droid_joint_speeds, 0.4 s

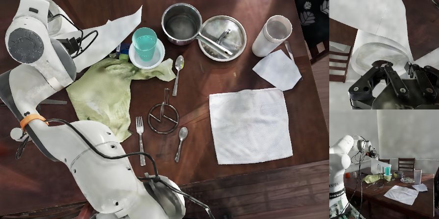R joints 35 56 1 -52 -2 146 2, 760 542 315, 50 35 -79, -59 81 -1, 30. Camera 371 123 1195, 17 1 -99, 6 -100 0

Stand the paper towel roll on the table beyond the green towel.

[0.00, 0.02, 0.00, -0.02, 0.00, 0.04, 0.00, 1.00]
